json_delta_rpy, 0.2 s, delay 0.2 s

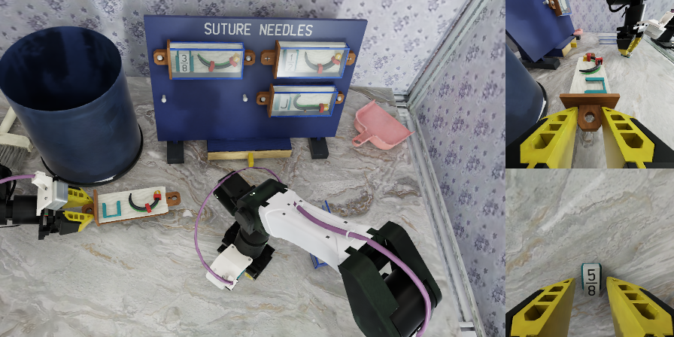R 252 -69 22, -15 13 -98, 62 78 1, 39. L 359 247 56, 17 -92 -35, -98 -18 1, 28. Camera -1 2 841, 51 -11 -85, -4 -99 11

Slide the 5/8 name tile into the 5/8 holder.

{"right": {"rotation": {"roll": -0.1, "pitch": 0.5, "yaw": -0.5}, "grip": 0.06}, "left": {"grip": 0.15}}
